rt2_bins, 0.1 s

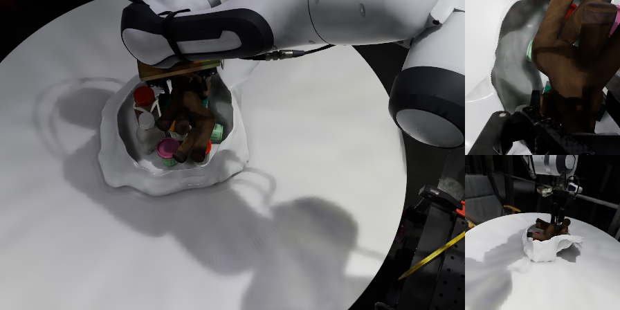R 728 -37 141, -13 -1 -99, 77 62 -11, 69. Camera 349 443 929, 25 -43 -87, -87 -49 0

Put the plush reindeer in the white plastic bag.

0 123 128 142 127 128 128 0
